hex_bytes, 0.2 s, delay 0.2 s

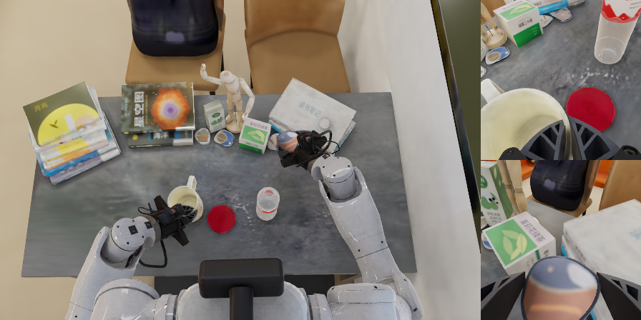R 127 1202 492, -44 58 69, 85 0 53, 66. L -152 1187 273, 56 71 44, 56 7 -83, 8. Camera 1305, -2 94 34, 100 2 0

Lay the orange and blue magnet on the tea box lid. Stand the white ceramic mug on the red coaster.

83A7B68678138067E7B9083F85D8467F3808807FFF
